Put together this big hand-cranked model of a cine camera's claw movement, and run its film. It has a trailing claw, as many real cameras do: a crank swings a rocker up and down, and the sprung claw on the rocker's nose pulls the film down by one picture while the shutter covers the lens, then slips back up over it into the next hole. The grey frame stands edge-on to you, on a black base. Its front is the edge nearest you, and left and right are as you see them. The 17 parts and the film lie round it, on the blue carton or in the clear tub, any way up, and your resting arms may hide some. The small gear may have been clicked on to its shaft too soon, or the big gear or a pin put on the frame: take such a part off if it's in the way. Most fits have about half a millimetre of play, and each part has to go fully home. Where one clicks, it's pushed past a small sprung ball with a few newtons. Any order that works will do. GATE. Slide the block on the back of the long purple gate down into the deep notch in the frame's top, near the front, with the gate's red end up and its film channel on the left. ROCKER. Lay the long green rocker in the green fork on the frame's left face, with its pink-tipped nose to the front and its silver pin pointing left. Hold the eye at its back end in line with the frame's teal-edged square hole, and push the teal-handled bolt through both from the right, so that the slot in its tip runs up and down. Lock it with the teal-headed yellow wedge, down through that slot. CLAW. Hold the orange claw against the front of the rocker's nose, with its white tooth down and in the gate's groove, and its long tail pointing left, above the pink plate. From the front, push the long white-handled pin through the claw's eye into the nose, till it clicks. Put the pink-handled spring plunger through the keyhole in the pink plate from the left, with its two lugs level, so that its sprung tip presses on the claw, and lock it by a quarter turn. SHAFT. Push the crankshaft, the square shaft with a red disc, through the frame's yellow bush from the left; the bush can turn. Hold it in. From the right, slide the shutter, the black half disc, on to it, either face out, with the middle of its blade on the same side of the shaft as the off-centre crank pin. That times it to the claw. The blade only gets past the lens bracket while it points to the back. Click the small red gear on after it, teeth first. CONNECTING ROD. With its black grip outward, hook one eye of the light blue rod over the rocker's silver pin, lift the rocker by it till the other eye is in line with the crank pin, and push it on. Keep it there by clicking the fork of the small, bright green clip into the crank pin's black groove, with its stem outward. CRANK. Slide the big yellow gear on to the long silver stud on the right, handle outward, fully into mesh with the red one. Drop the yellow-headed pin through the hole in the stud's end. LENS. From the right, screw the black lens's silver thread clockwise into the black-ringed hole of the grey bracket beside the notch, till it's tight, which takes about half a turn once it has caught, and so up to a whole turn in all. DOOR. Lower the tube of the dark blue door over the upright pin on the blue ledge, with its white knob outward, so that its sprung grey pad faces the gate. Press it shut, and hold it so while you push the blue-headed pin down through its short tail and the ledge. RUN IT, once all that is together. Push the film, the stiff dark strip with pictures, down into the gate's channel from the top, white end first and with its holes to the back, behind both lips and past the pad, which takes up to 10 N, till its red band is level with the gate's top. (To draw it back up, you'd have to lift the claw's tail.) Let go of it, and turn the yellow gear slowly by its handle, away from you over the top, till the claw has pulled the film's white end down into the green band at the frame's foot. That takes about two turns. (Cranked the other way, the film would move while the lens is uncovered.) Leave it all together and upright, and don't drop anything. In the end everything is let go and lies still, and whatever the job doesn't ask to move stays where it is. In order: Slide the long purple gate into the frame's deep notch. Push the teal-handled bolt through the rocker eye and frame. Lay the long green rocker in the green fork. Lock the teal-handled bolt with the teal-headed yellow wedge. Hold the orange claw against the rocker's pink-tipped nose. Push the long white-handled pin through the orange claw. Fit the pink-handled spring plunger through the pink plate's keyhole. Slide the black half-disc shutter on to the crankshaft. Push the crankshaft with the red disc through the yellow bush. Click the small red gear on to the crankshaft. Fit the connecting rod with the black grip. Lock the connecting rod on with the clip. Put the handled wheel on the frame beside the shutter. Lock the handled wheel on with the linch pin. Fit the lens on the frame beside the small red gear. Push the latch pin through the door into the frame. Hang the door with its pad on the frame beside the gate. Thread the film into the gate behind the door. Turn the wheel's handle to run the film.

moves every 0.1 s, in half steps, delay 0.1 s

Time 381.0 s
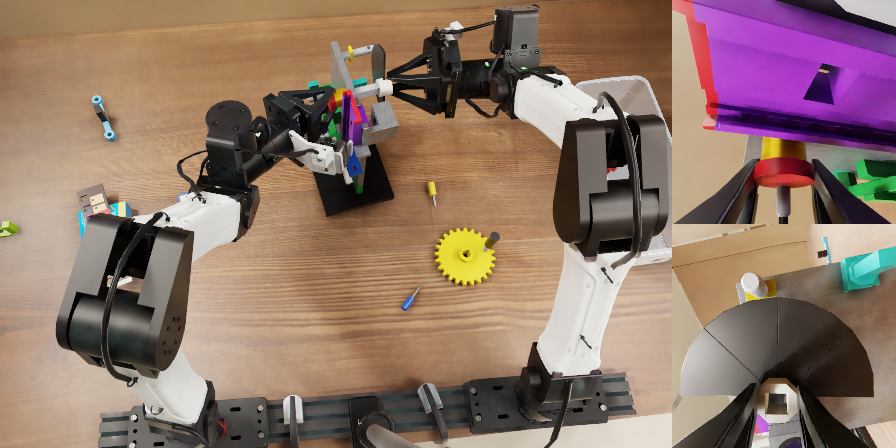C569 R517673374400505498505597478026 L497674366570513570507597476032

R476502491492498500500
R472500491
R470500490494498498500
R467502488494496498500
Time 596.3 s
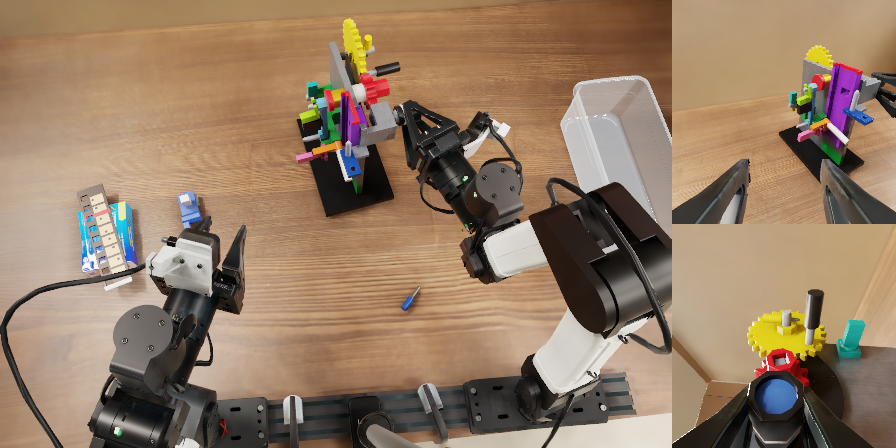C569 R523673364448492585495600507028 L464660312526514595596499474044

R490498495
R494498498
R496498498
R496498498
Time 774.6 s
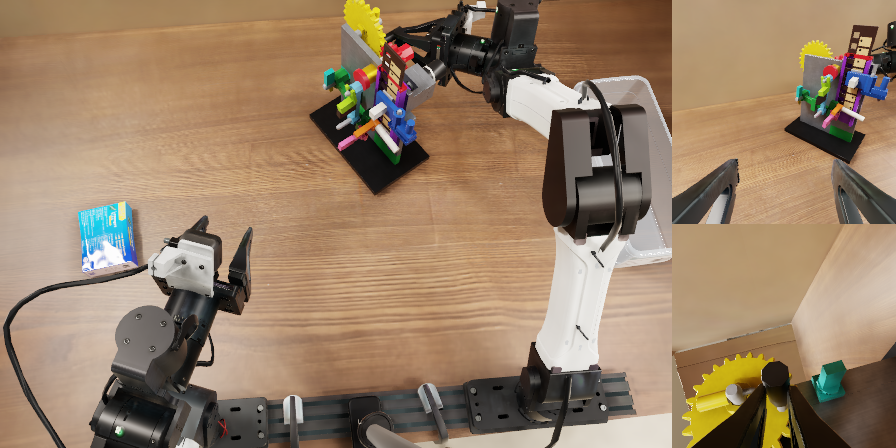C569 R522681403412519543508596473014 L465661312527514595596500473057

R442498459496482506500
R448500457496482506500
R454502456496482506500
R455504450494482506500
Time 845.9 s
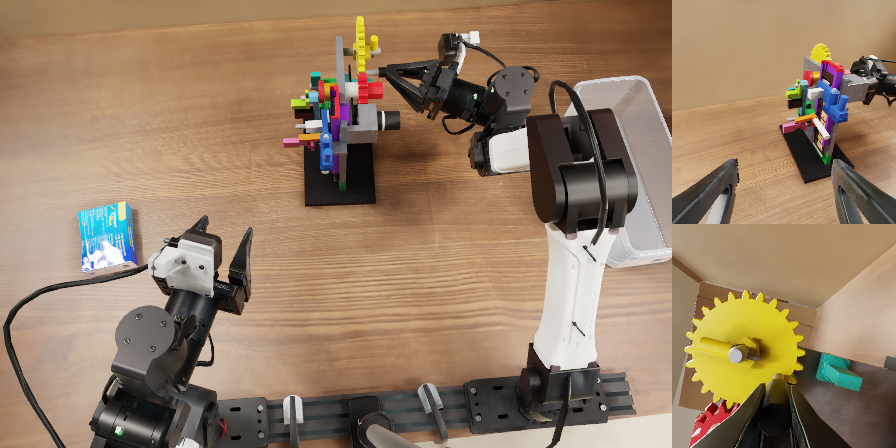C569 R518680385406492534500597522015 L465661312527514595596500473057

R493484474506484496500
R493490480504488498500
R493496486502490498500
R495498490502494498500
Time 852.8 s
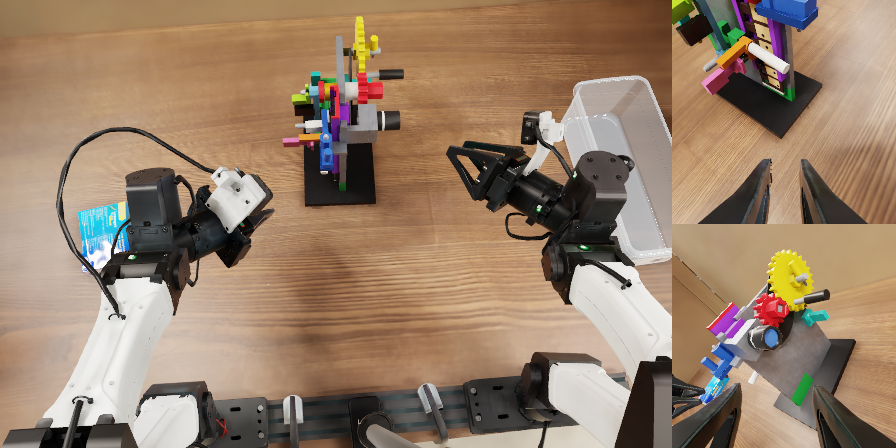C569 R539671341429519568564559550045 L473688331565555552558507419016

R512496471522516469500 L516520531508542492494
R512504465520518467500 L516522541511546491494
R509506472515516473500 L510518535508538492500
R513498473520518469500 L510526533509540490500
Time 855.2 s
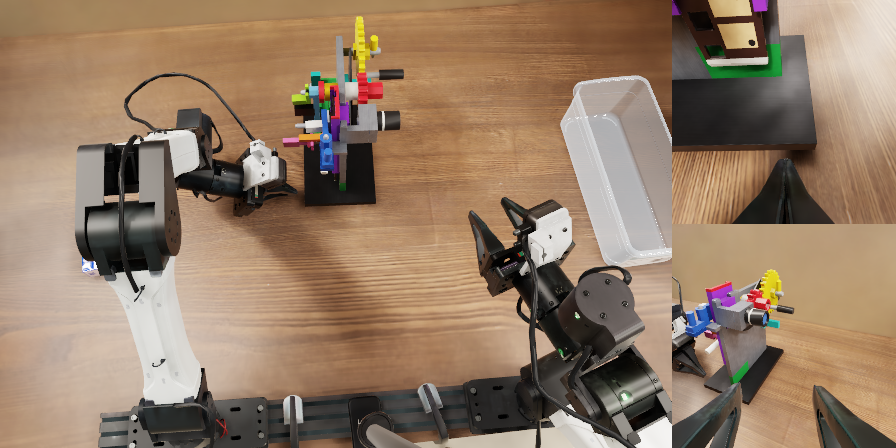C569 R545664319461516590592501540045 L479717349585552504503504400000

L511504487490500491500
L511502489492500492500
L511502491494500492500
L507502490494500494500
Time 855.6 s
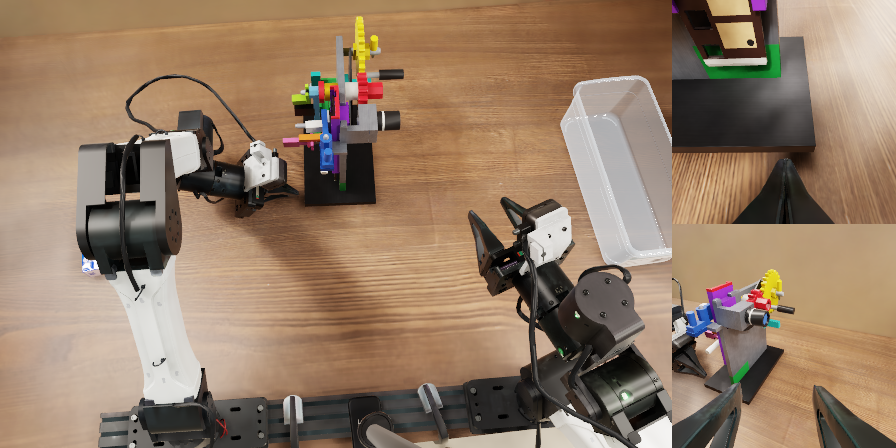C569 R545663319460516590592501540045 L480717348587550504503502400000

L504502492
hold
hold
hold
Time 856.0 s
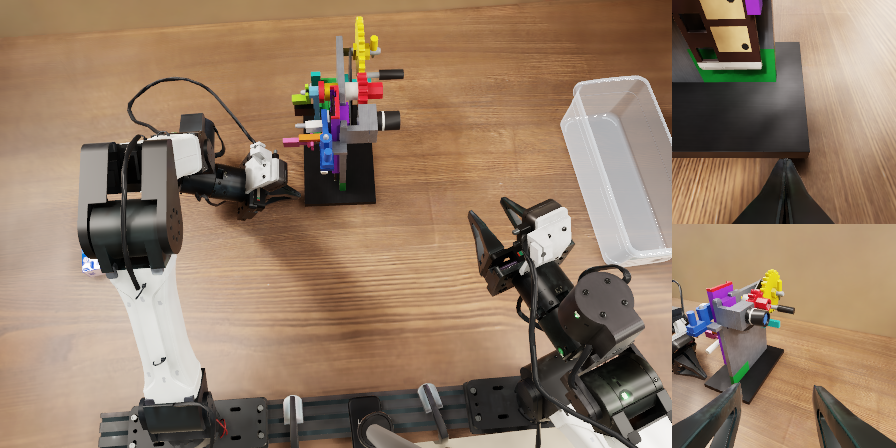C569 R545663319460516590592501540045 L481718347588548503503500400000

hold
L500504500
L500510500
L502510500
L504508498
L508504500
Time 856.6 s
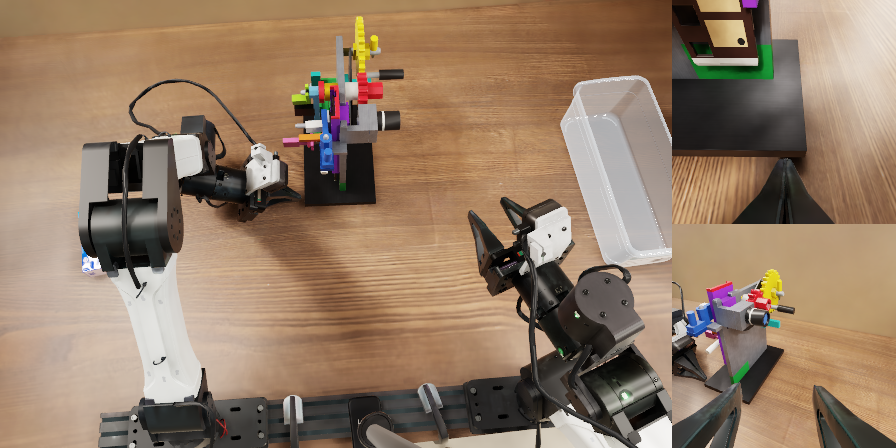C569 R545663319460516590592501540045 L481719347588548502503499400000

L510502505
L512500505
L512498503
L514498501502500500500
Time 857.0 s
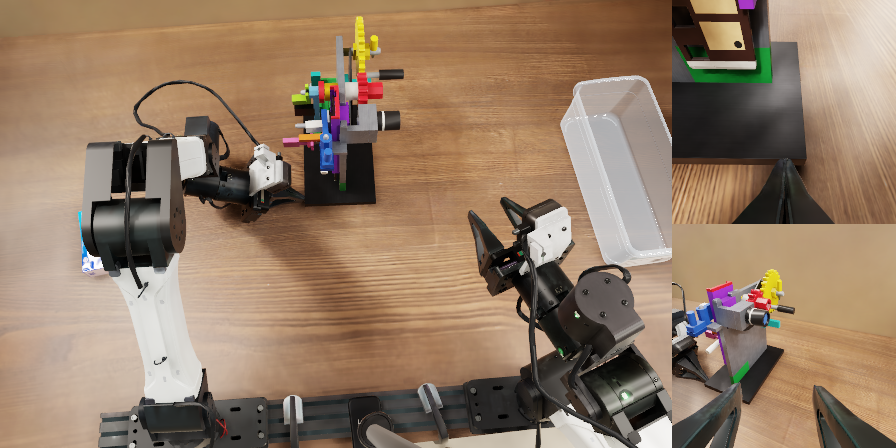C569 R545663319460516590592501540045 L482719347588547503504498400000

L518496499502504500500
L522494497504506500500
L526494495504508500500
L526494495504508500500
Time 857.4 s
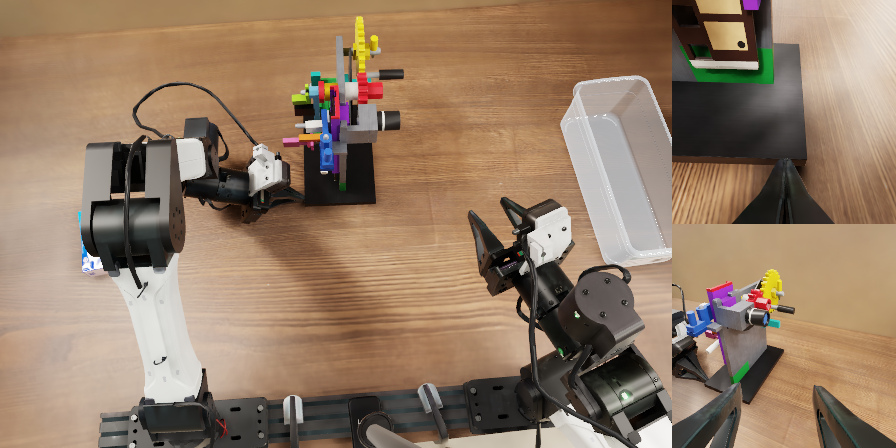C569 R545663319460516590592501540045 L482719347589546503505498400000

L526494495504508500500
L526494495504508500500
L526494495504508500500
L526494495504508500500
L526494495504508500500
L526494495504508500500
L526494495504508500500
L531490490502508496500
L537488486500510492500
L539488484499510490500
L545484480499510488500
L551482477499512484500
L555480473497514484500
L560478469495514482500
L566476465495516480500
L570474464495518478500
L572474462495518478500
L574474462495518478500
L576472462495518478500
L578472460495518478500
L580472458495518476500
L580472458497518478500
L580470458497518480500
L580472458497520482500
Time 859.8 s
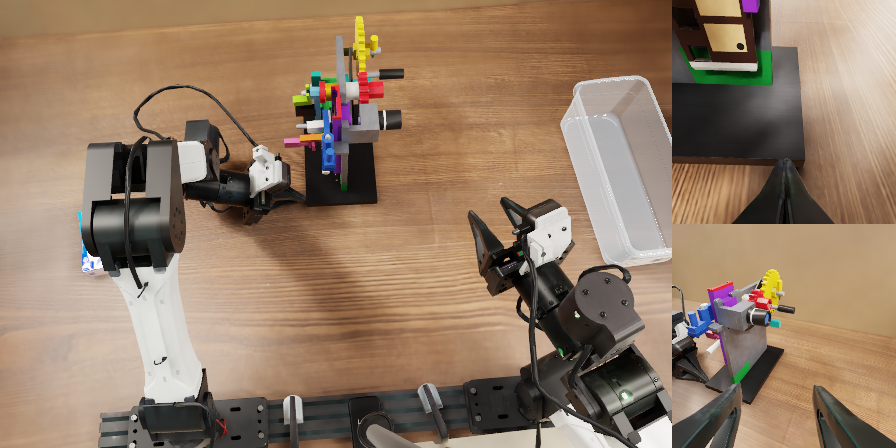C569 R545663319460516590592501540045 L483719346590544504506497400000

L582470458497520482500
L582472458499520482500
L584472456499522482500
L586472456499522482500
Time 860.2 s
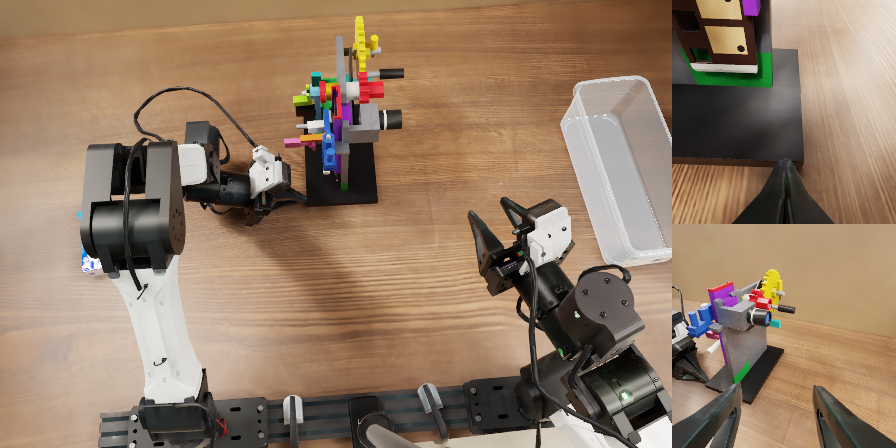C569 R545663319460516590592501540045 L484718346590543505507496400000

L586472456499522484500
L586472456499524484500
L588472455499524484500
L588474457501524484500
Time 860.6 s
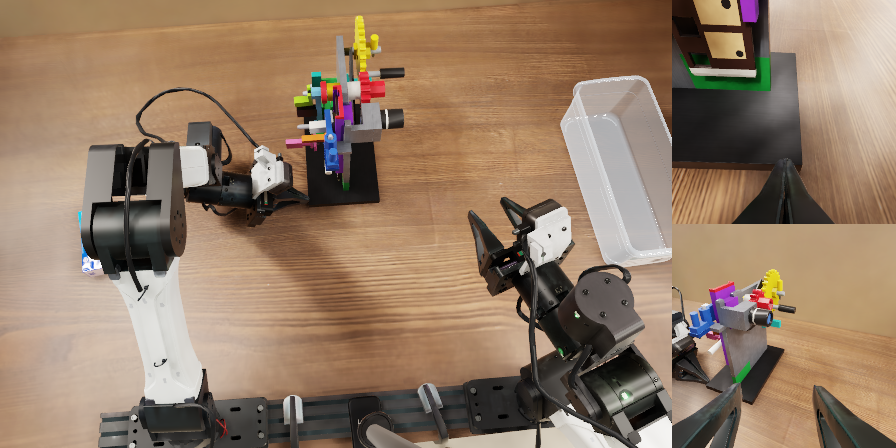C569 R545663319460516590592501540045 L485718346591542505507495400000

L500500500500500500500
L500500500500500500500
L504498500
L506498500
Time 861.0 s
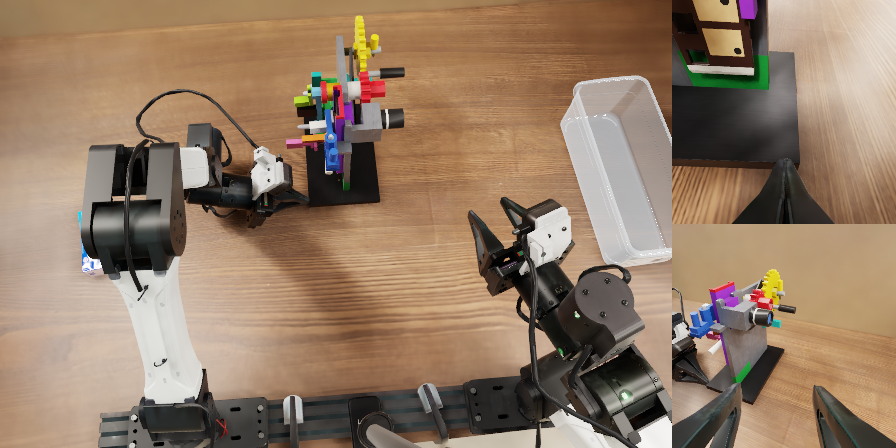C569 R545663319460516590592501540045 L485718345591542505508495400000

L506498500
L502500504508508508500
L498502508515514515500
L495502516519516517500
L495502528523512515500
L494504534519508511500
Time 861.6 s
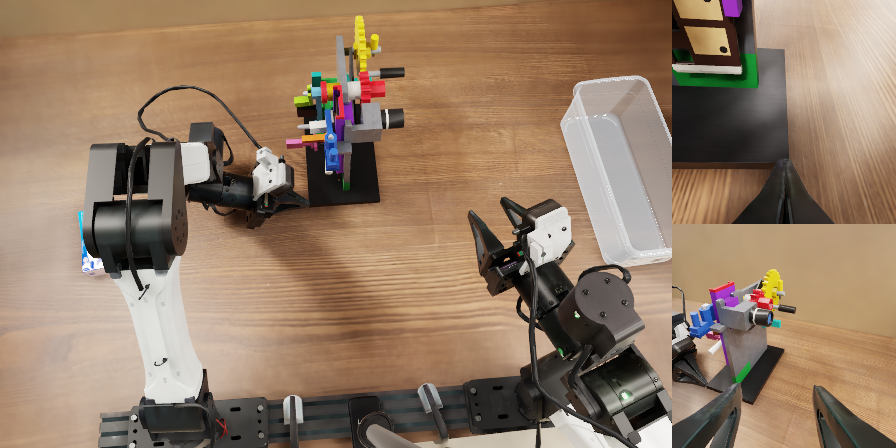C569 R545663319460516590592501540045 L485718344589545501503495400000

L496502530516506509500
L499502524512504507500
L503500520512504507500
L509500518510504505500
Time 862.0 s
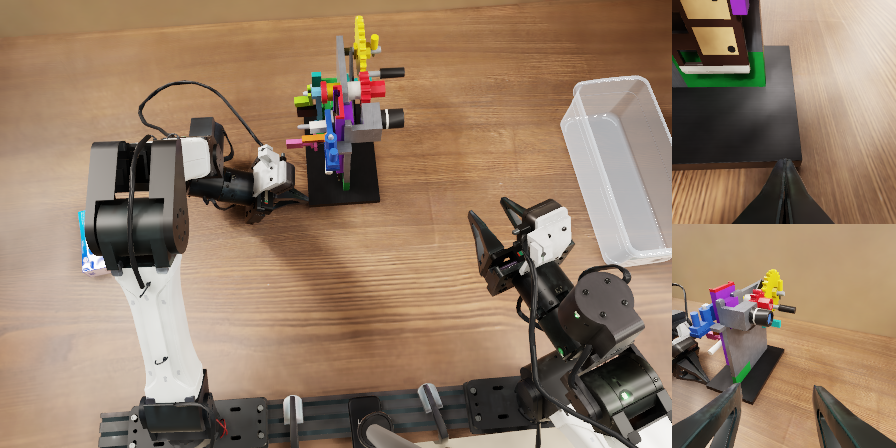C569 R545663319460516590592501540045 L484718346589546501502497400000

L515498517510504505500
L519496513510506503500
L523494511510506503500
L525494511510508503500
L526494509510508503500
L524494509510508503500
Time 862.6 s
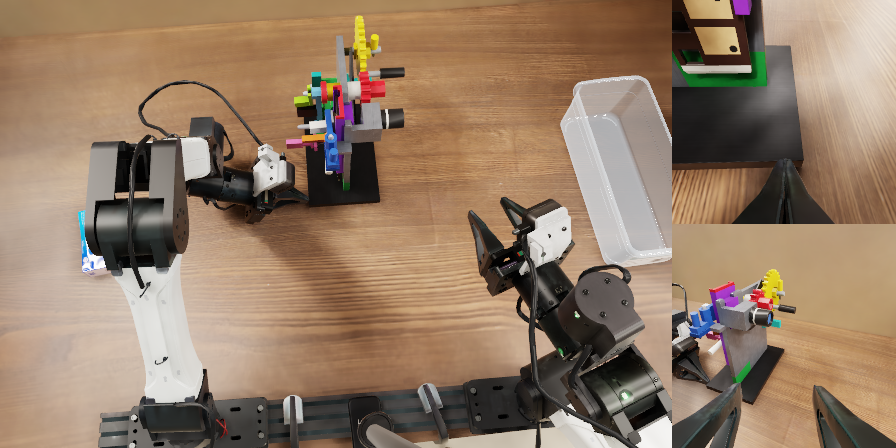C569 R545663319460516590592501540045 L484718346589546501503497400000

L524494509510508503500
L526494509510508503500
L526494509510508503500
L524494509510508503500
L524494509510508503500
L526494509510508503500
L536488498506510496500
L549482487501512490500
L557480485501514486500
L565478481501516484500
L571474480501516482500
L577470476501518480500
L579470474501518480500
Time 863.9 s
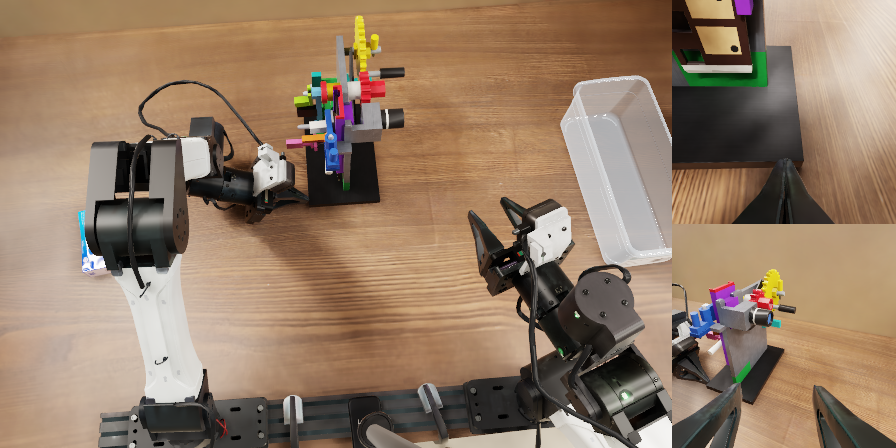C569 R545663319460516590592501540045 L484718346589546501503495400000

L577470474503520480500
L577470474505520480500
L577468474505520480500
L580468472505520480500
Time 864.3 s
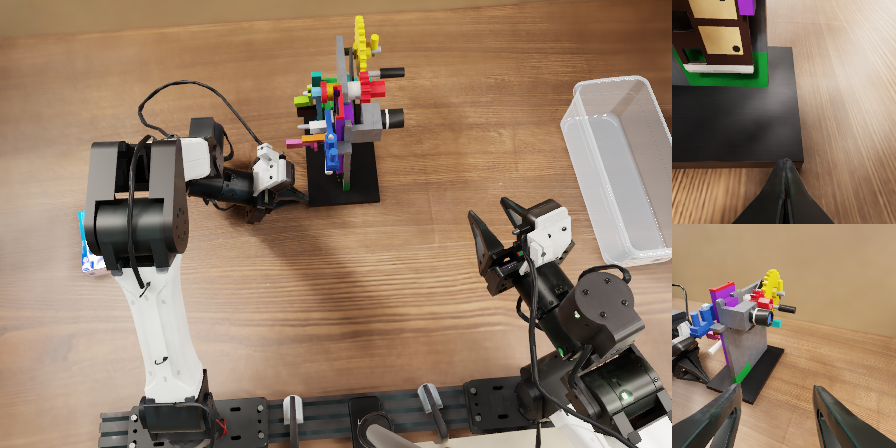C569 R545663319460516590592501540045 L484718346589545501504495400000

L580468472505520480500
L580466472505522480500
L578466470505522482500
L580464470505522482500
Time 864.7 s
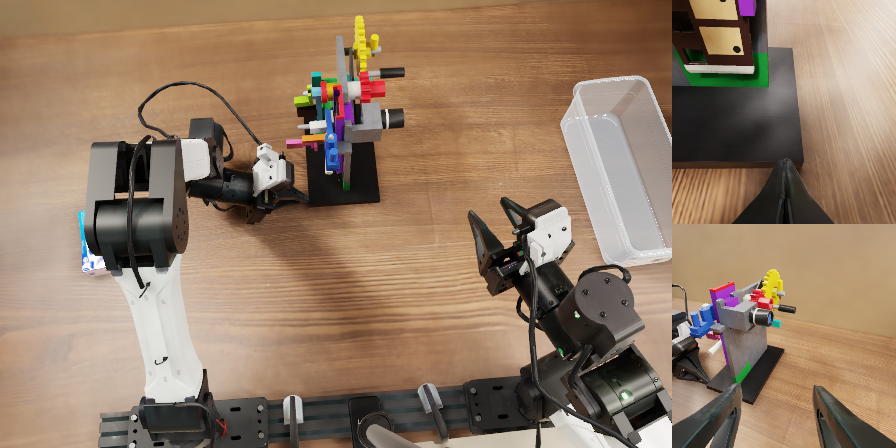C569 R545663319460516590592501540045 L484718346590545501504495400000

L580464472505522482500
L582464470505522482500
L582462470507522482500
L584462468505522482500
L584462468505522482500
L584462468505522482500
L594460467509524482500
L590464467507522482500
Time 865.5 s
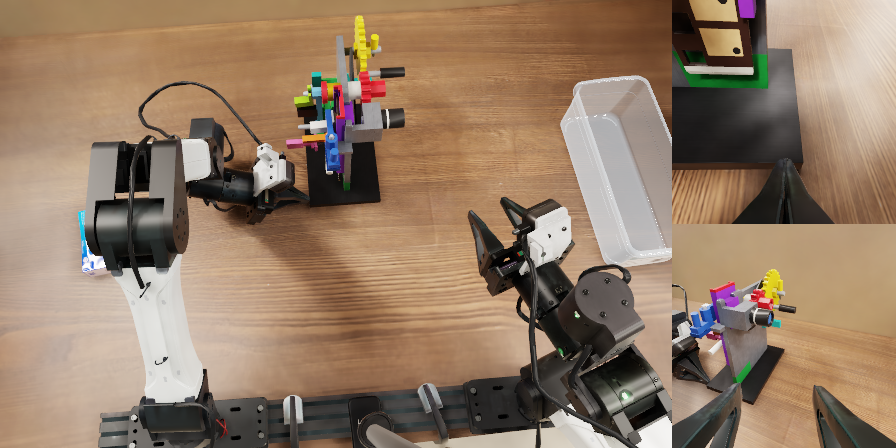C569 R545663319460516590592501540045 L485718346590544502505495400000

L590462467505524484500
L586462466505524484500
L590464469507524484500
L592466467507524484500
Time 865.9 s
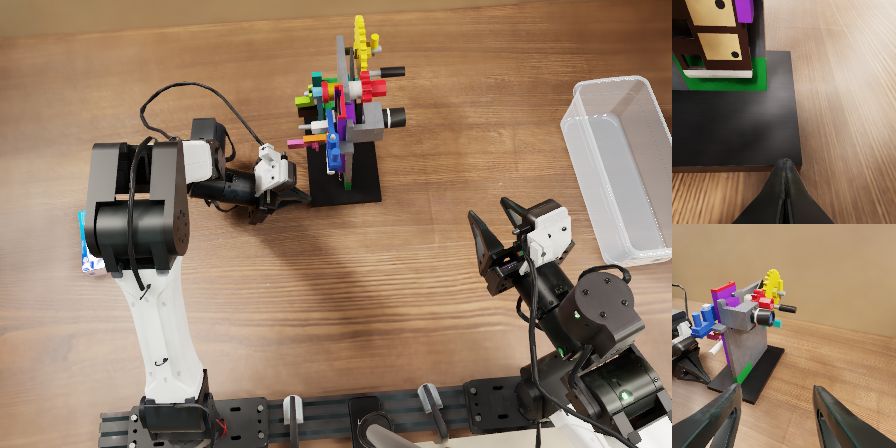C569 R545663319460516590592501540045 L486718345590544502504494400000

L604464467509526482500
L594464469507524484500
L594462467509526484500
L586464468507524484500
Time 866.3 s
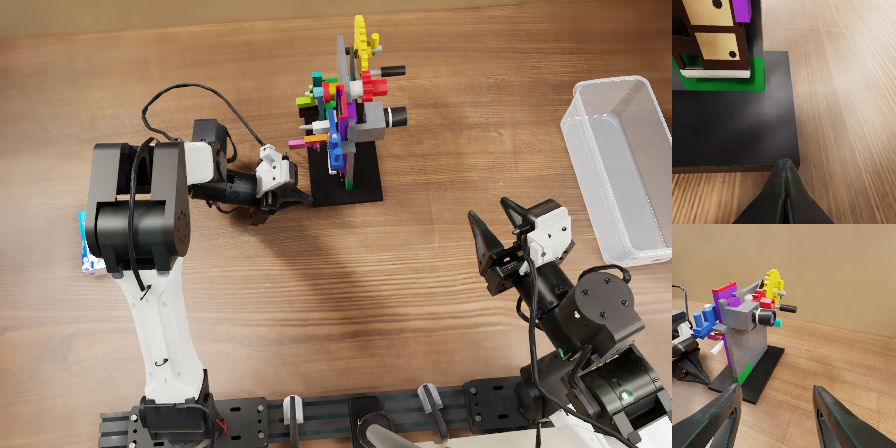C569 R545663319460516590592501540045 L486718345590544502505493400000

L600462469511528485500
L500500500500500500500
L500500500
L504500500
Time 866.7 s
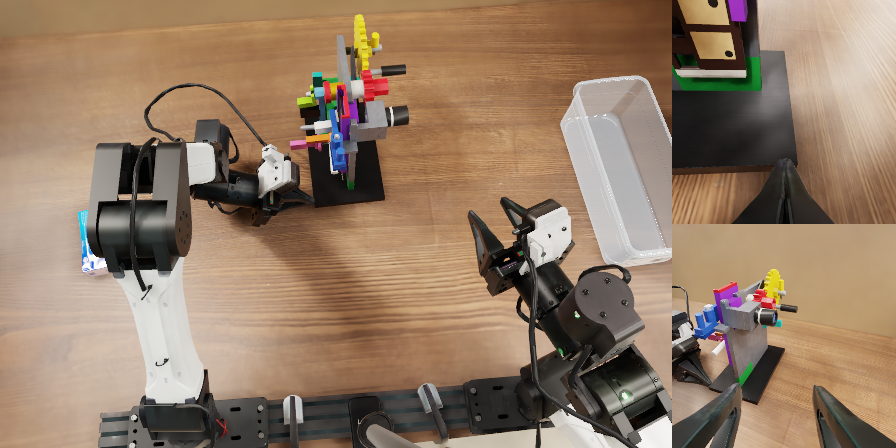C569 R545663319460516590592501540045 L487718345590543501504493400000

L504500498
L504500498
L504500498
L504500498
L504500498
L504500498
L504500498
L504500498
L504500498
L492496498502502500514
L478492499502500500513
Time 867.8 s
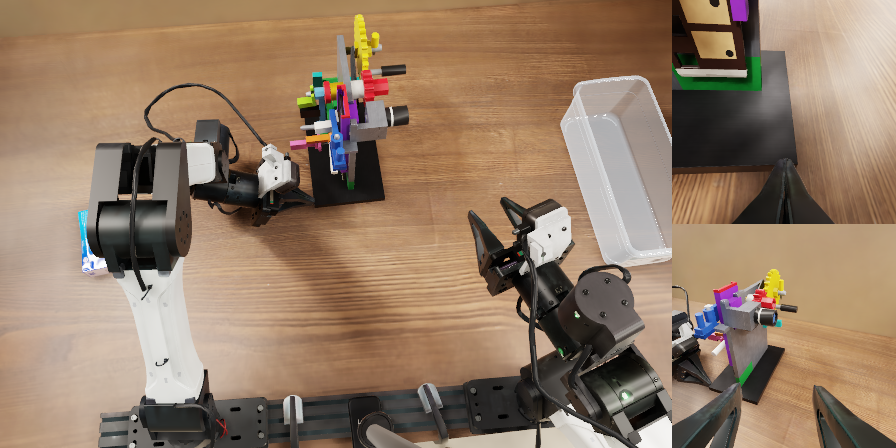C569 R545663319460516590592501540045 L487718345590543501505492400003

L468488500504500500521
L462482506510500501512
L449472511514500501519
L445464513516500501513
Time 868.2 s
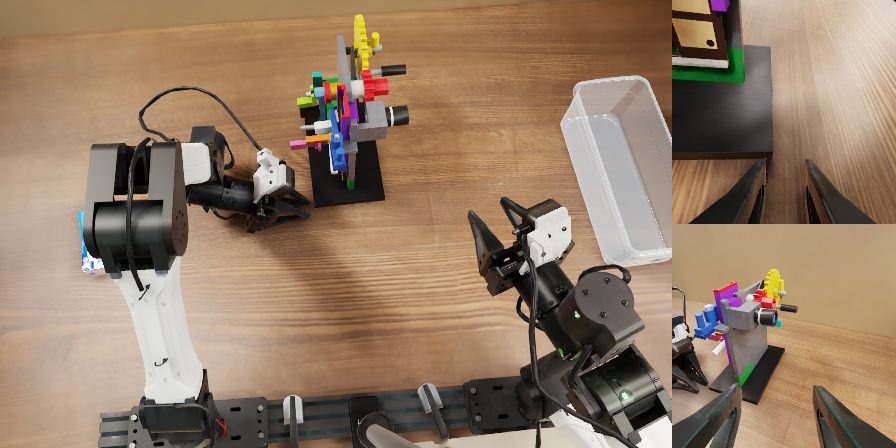C569 R545663319460516590592501540045 L484717340590543497504484401031

L439452517522500501514
L437444517524500503508
L437432517528502503500
L437422517530502506500
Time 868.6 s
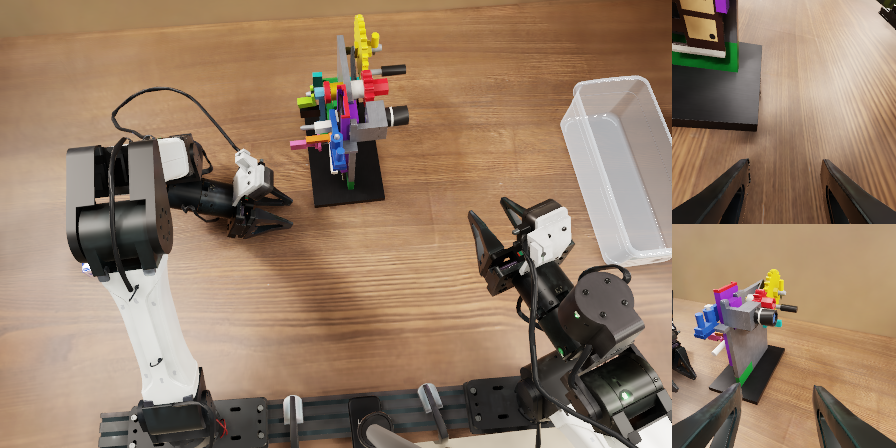C569 R545663319460516590592501540045 L476712337592540496505479402044

L437418517534504508500
L437420513532504510500
L451444515530504510500
L467464518529504512500
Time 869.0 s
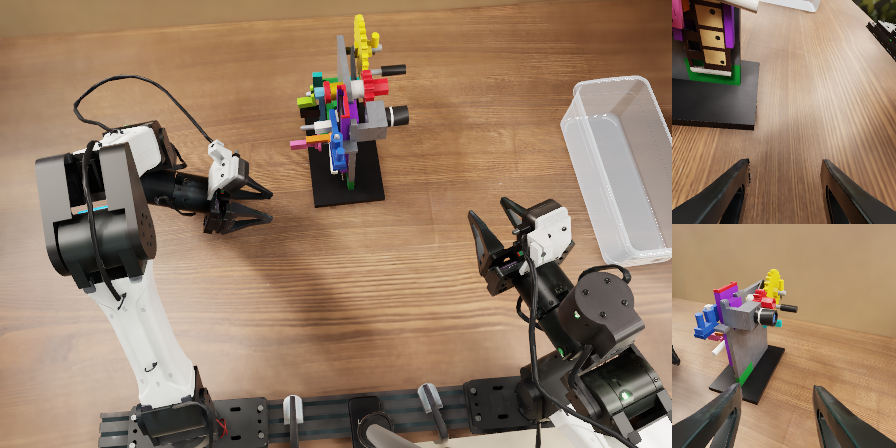C569 R545663319460516590592501540045 L469702337592539498506483402044

L477476517523504511500
L481478515520504509500
L481476517520502509500
L481476517518502509500
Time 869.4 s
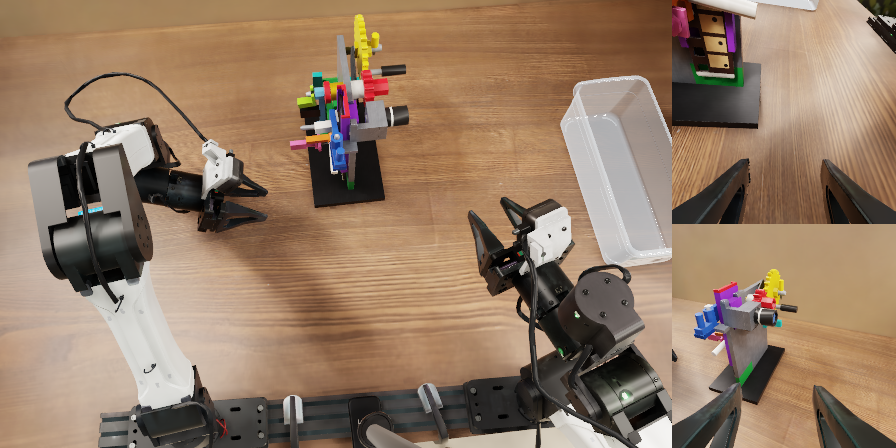C569 R545663319460516590592501540045 L469702337592540499504487401044

L483480513514500507500
L490488507508500504500
L496496502
hold
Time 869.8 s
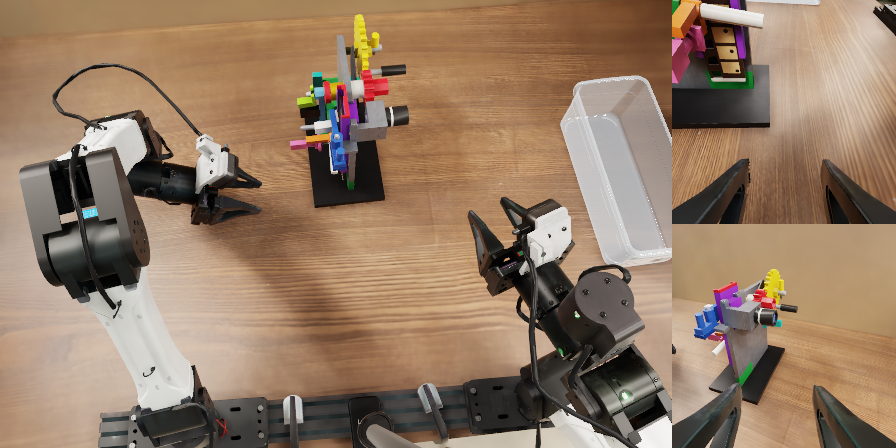C569 R545663319460516590592501540045 L467700339590543501504493400044

hold
hold
hold
hold
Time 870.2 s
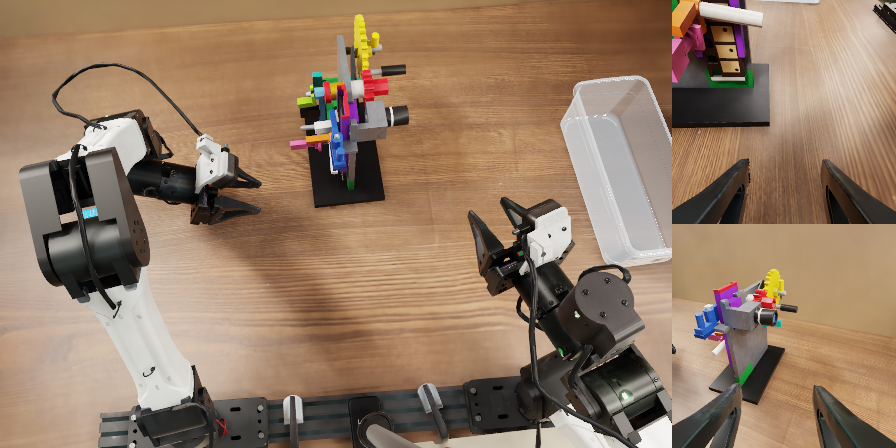C569 R545663319460516590592501540045 L466699339590543501504493400044

hold
hold
hold
hold
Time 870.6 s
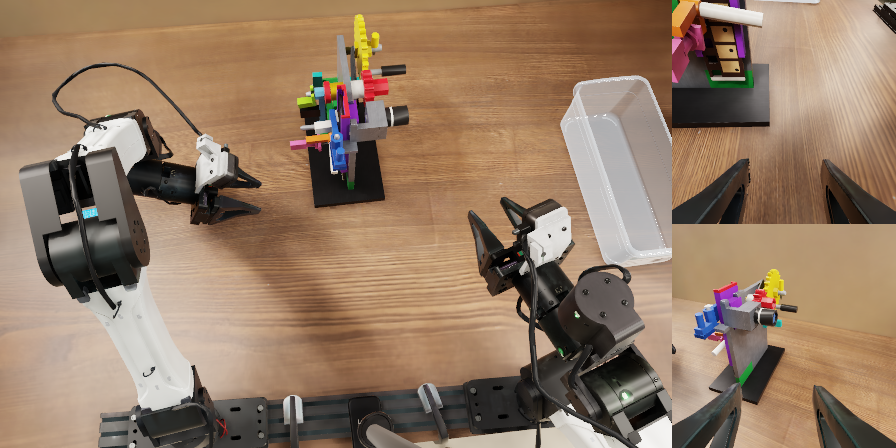C569 R545663319460516590592501540045 L466699339590543501504493400044

hold
hold
hold
hold
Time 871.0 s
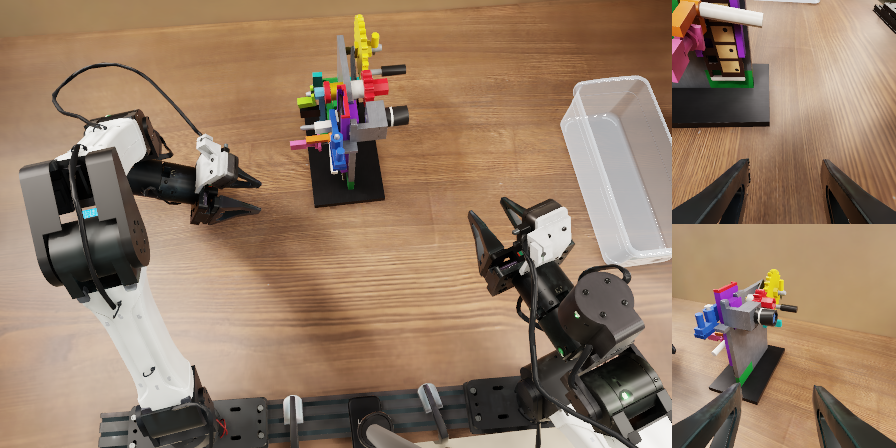C569 R545663319460516590592501540045 L466699339590543501504493400044

done
